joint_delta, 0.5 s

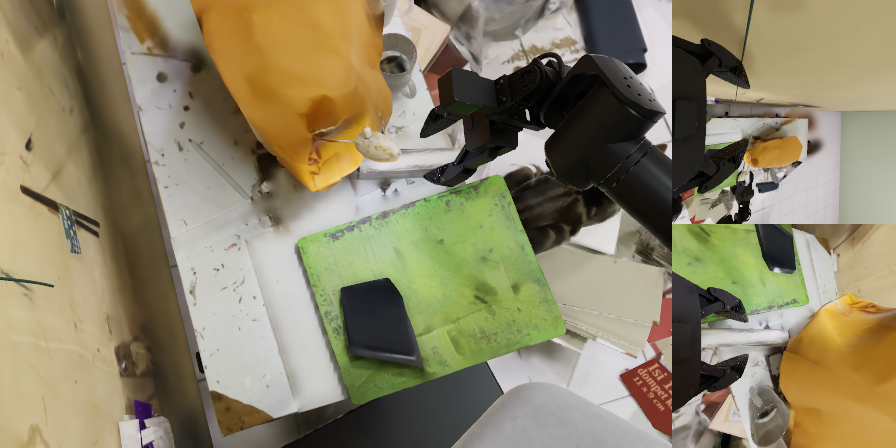R joints -18 -39 22 -91 8 34 65, 474 -248 58, 21 48 -85, 91 -41 0, 62. L joints -1 161 17 -80 171 67 12, 485 228 660, 57 -9 -82, -16 -99 0, 92. Camera 212 38 1029, 23 -11 -97, -45 -89 0

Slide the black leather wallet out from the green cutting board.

R585439462313492589520500
